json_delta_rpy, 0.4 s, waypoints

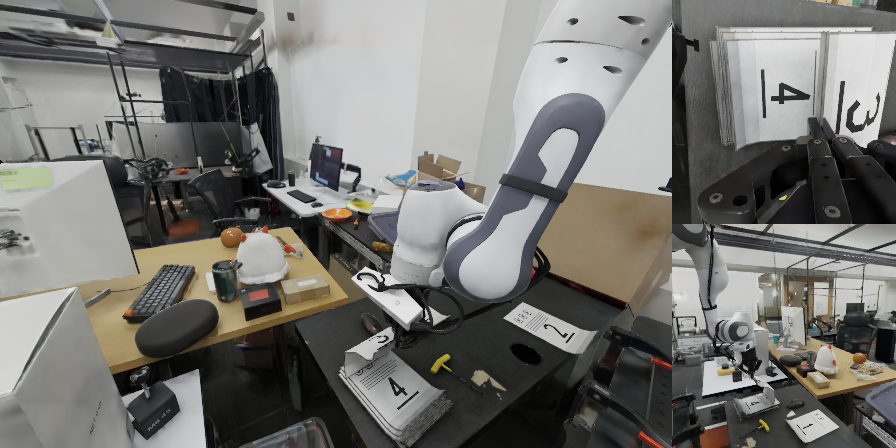R 501 196 175, 9 0 -100, 99 -9 9, 3. Camera 241 588 615, 72 -60 -36, -64 -77 0

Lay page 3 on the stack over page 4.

{"arm": {"position": {"x": -65.1, "y": 2.4, "z": -116.4}, "rotation": {"roll": -0.6, "pitch": -0.1, "yaw": 0.5}, "grip": 0.00}}
